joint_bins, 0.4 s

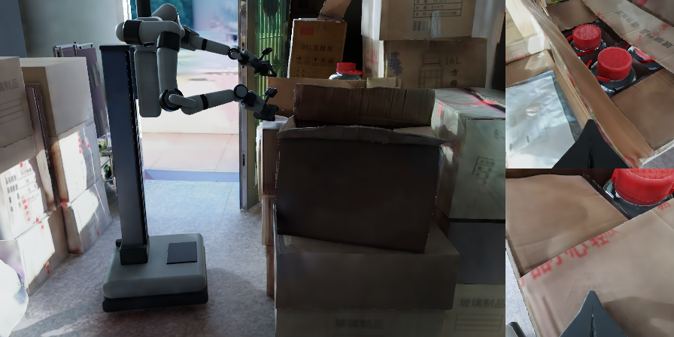R joints 3 22 -12 -113 -5 38 -39, 574 -74 889, 55 60 -58, 74 -67 1, 0. L joints -32 60 -33 -87 52 7 -32, 640 275 1036, 69 -58 -43, -65 -76 -1, 0. Torso joints 709. Base. Camera 209 -2015 1370, 13 93 -34, 99 -14 0

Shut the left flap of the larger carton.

141 146 144 92 140 145 124 0 140 114 126 135 115 118 136 0 128 128 128 128
